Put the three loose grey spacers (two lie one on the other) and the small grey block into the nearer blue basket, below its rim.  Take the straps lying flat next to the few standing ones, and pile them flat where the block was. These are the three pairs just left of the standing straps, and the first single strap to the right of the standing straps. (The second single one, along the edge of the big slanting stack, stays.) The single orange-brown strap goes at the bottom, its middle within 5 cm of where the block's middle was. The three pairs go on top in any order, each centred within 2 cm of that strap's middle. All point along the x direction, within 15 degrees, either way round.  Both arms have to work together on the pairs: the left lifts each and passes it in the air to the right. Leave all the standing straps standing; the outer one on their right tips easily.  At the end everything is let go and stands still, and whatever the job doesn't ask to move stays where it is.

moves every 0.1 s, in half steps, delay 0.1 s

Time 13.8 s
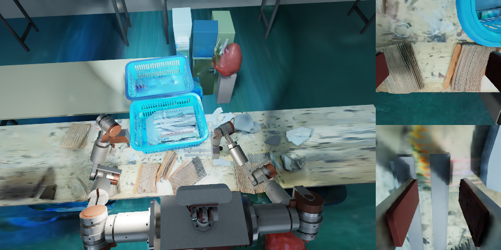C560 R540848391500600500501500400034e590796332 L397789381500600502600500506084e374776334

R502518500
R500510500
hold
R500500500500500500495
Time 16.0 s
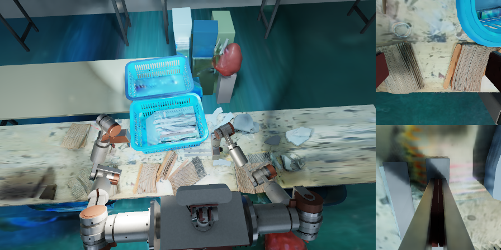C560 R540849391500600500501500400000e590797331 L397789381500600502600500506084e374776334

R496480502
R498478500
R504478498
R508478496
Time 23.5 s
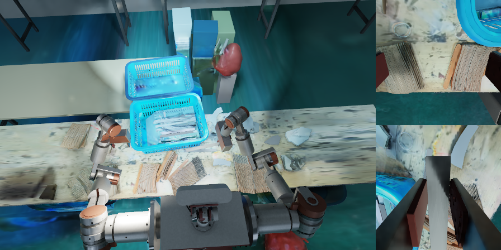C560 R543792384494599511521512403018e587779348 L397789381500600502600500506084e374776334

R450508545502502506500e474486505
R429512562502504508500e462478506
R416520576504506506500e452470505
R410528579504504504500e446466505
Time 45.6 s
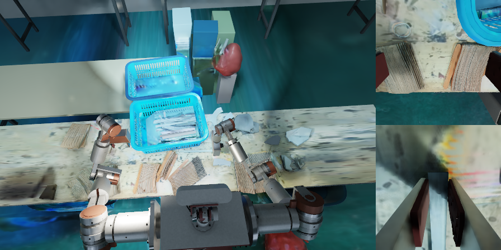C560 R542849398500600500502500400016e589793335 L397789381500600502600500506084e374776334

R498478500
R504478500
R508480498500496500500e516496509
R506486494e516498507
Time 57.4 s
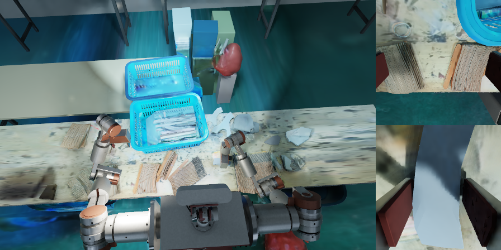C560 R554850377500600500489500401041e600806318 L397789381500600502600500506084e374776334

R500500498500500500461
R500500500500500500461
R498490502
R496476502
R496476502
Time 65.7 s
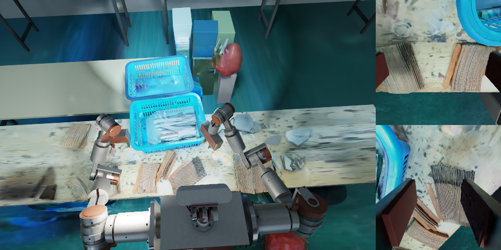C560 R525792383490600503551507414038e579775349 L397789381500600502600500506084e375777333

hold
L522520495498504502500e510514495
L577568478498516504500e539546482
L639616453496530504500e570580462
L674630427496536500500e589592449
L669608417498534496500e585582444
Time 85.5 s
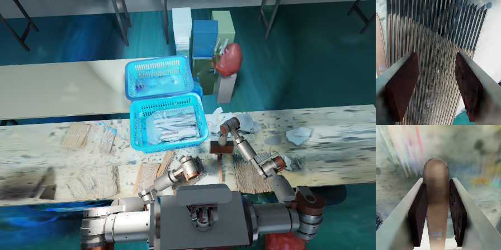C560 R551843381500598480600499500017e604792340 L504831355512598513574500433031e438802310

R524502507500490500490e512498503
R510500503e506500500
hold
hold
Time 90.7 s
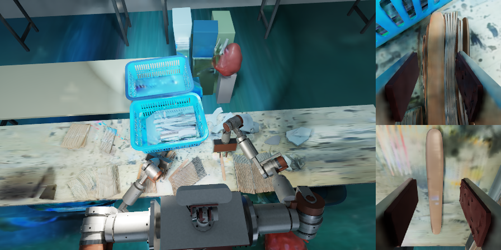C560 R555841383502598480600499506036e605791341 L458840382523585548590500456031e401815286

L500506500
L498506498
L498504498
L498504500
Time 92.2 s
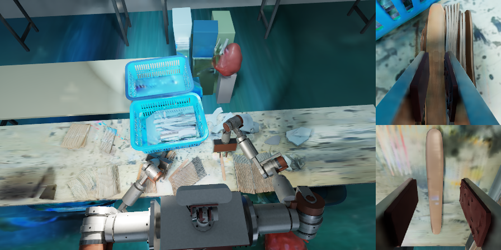C560 R555841383502598480600499506036e605791341 L458842382523585548590500456000e400815285

L499506512
L501510510
L503512510
L500516504
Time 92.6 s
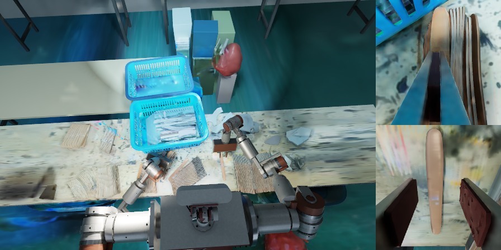C560 R555841383502598480600499506036e605791341 L458844384523585548590500456000e400814286

L496518498
L492506498500498500500
L488498499500494500500
L486498499500492500500
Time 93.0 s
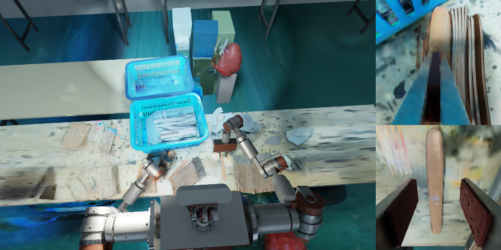C560 R555841383502598480600499506036e605791341 L458845385523584549590500457000e400815285

L486500499500490500500
L486500499500490500500
L486500499500492500500
L486500499500492500500
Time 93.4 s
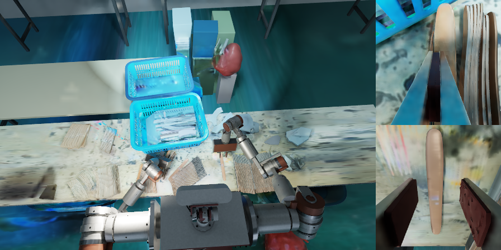C560 R555841383502598480600499506036e605791341 L455845385520584550593500463000e400815283

L486500499500492500500
L490500499
L498492502
L502484502
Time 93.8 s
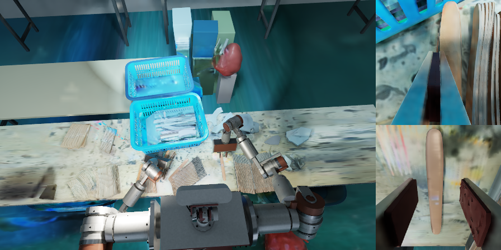C560 R555841383502598480600499506036e605791341 L453845385518584551594500467000e401815282

L506482492500498500530
L507482482500498500530
L505490488500500500516
hold
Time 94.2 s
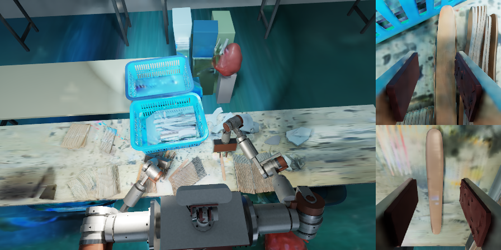C560 R555841383502598480600499506036e605791341 L453842383517585551595500468030e402815283

hold
hold
L506502506500502500470
L513504511500504500470
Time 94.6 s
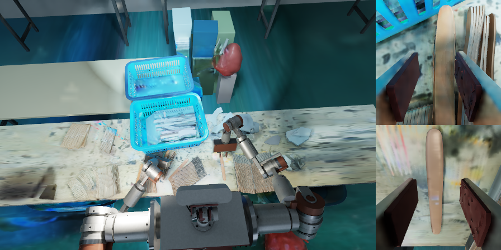C560 R555841383502598480600499506036e605791341 L453842383517585550595500467021e403815283

L513502513500506500489
L511502511
L505508512500504500500
L501516512
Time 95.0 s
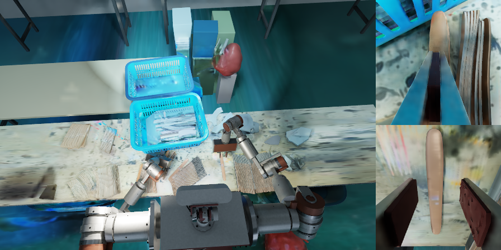C560 R555841383502598480600499506036e605791341 L456843385519585550593500464000e403815285

L502510508
L498510500
L498514498
L500510500
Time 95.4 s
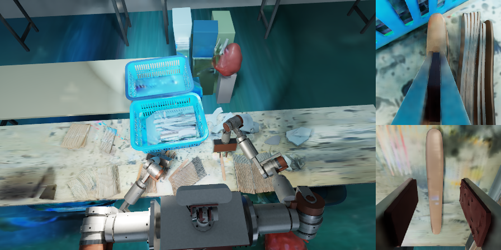C560 R555841383502598480600499506036e605791341 L456845386520584550593500463000e402815285

L494502498500498500500
L488500495500496500500
L490500495
L490500495500496500500
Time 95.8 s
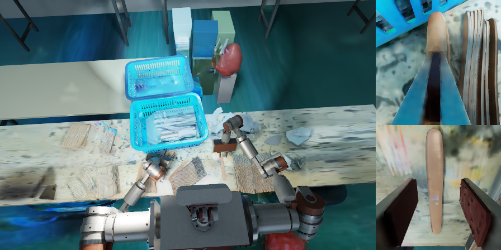C560 R555841383502598480600499506036e605791341 L456845386520584551593500464000e402815284

L488500495500494500500
L490500495
L500492500
L506482502
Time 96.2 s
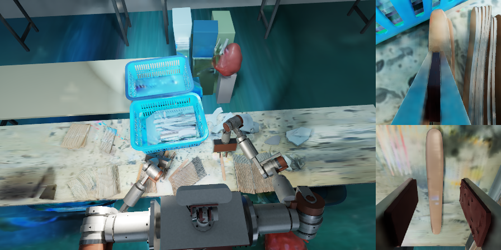C560 R555841383502598480600499506036e605791341 L454845385518584551594500467000e402815283

L504480494500498500530
L503482486500498500530
L501490490500500500516
hold
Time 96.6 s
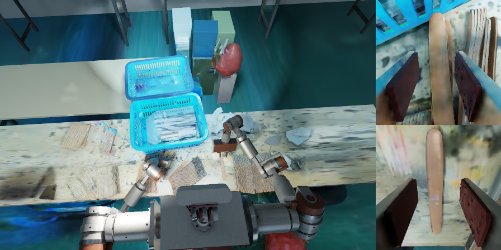C560 R555841383502598480600499506036e605791341 L454842384517585551595500468030e403815283

hold
hold
L502506506500494500500
L501512510500490500500
L502516508500492500500
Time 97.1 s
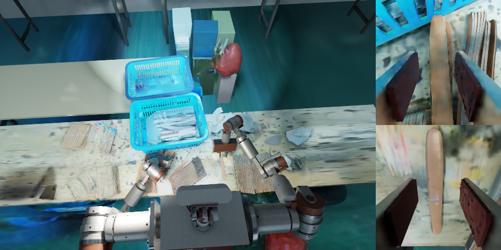C560 R555841383502598480600499506036e605791341 L454842384516584551596500471030e404815283

L500518504
L500512500
L498510500
L496512500
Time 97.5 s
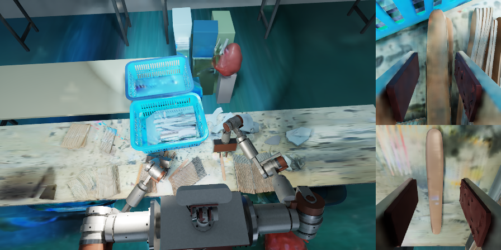C560 R555841383502598480600499506036e605791341 L454845385515584552596500473030e405816282

L498508500
hold
L500500500500500500495
L500500500500500500495
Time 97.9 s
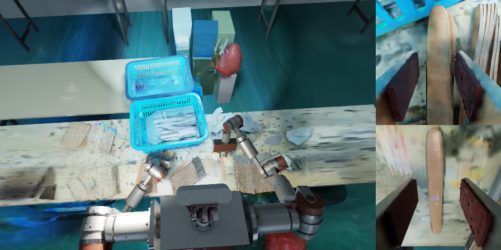C560 R555841383502598480600499506036e605791341 L454846385515584552596500473028e405816281

L500500500500500500489
L500500500500500500489
L500500500500500500489
L500500500500500500495
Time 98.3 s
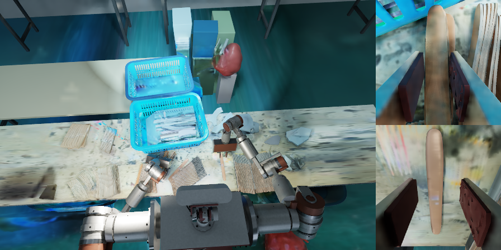C560 R555841383502598480600499506036e605791341 L454847385515584552596500473020e405816281

L500500500500500500495
L502488498500500500495
L504476496500500500505
L502482498
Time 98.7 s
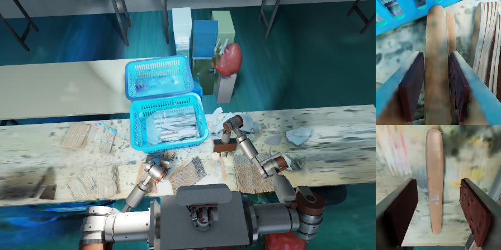C560 R555841383502598480600499506036e605791341 L453846384514585551596500473021e405816282

L500486498
L498482494
L498480494
L498480494
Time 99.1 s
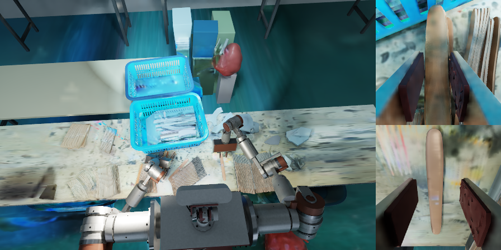C560 R555841383502598480600499506036e605791341 L453843383514585551596500473021e406816282

L500488496
hold
hold
hold
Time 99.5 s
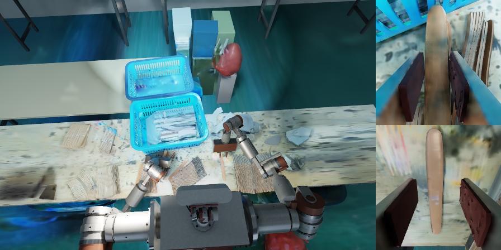C560 R555841383502598480600499506036e605791341 L453841383514585551596500473021e408816282

hold
L531504488498508500500e510502499
L609512452498528500500e536504494
L689512410498548500500e563504485
L723502382498556500500e577502484
L701488383502552498500e573500484
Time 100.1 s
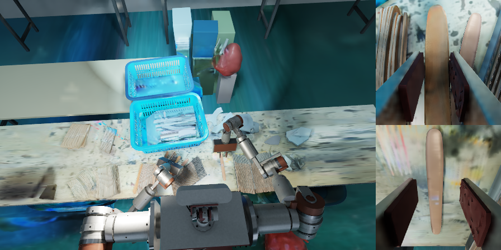C560 R555841383502598480600499506036e605791341 L481841370526585545586500450021e414816281

L631486417502536498500e549498487
L550494465500514500500e520498495
L508498492
hold
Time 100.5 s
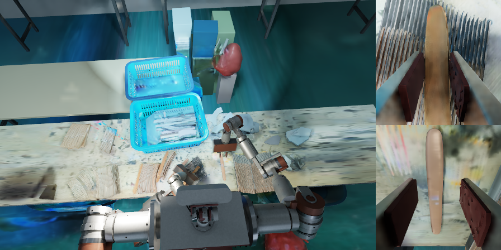C560 R555841383502598480600499506036e605791341 L504839356536585539574500432021e424816279

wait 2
R496500500500502500500e498500500
R484500495500508500500e490502497
R467500488500514500500e480504495
R451500481502520500500e472506491
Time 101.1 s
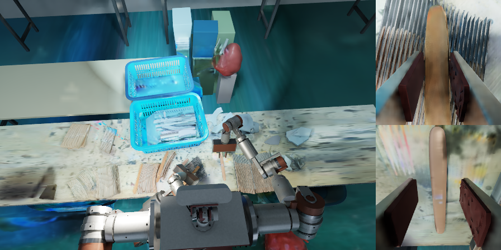C560 R552840382501598480600499500036e603791340 L504839355536585539574500432021e424816279

R441498477502526498500e467508488
R431496470502530498500e459508486
R424494468502534500500e457508482
R420494464502536502500e455508480
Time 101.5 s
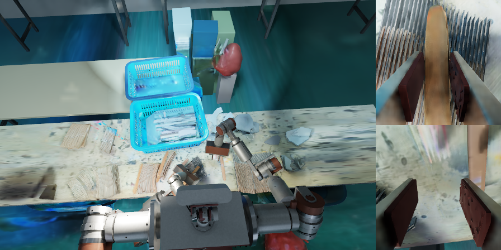C560 R540840377497598481598498479036e596793338 L504839355536585539574500432021e424816279

R418492462502536502500e453508477
R418488460500534502500e451506477
R422486460498534502500e453504479
R430486462498532502500e459504480
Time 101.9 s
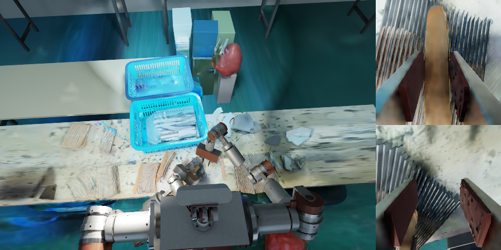C560 R521837368491598483586499449036e586794333 L504839355536585539574500432021e424816279

R438488467500528502500e465504480
R449488471500524502500e471502482
R463490478498516502500e479502487
R477494487498508502500e486500493
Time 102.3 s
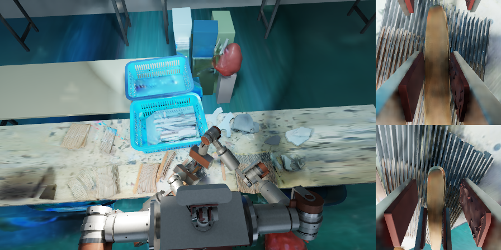C560 R510835362487598484576500435036e580795330 L504839355536585539574500432021e424816279

R490498495e496500498
hold
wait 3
R502512498
R502524494
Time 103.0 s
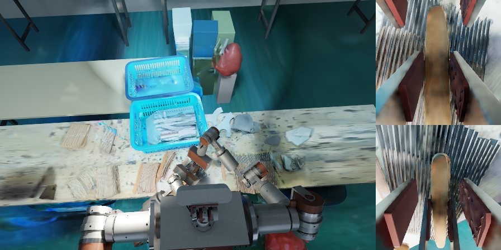C560 R509835361486598485575500434036e579795329 L504839355536585539574500432021e424816279

R502516494
R502514498 Le515500481
R502522500 Le517500479
R502516498e516502507
